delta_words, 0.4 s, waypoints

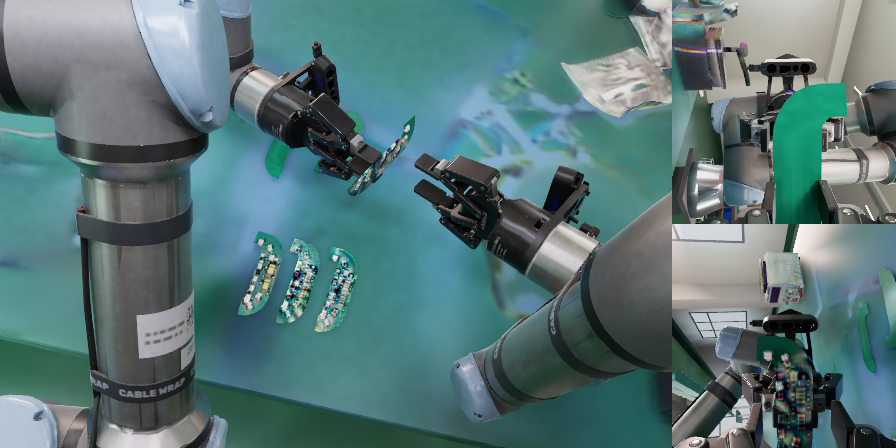R 140 659 397, -74 17 65, 13 98 -12, 51. L 75 671 420, 75 -18 -64, -13 -98 12, 32. Camera 861, 4 89 45, 100 -4 0

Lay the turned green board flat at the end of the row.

R left 33 down 9 away 30 tipaway 0 close 6 L close 15
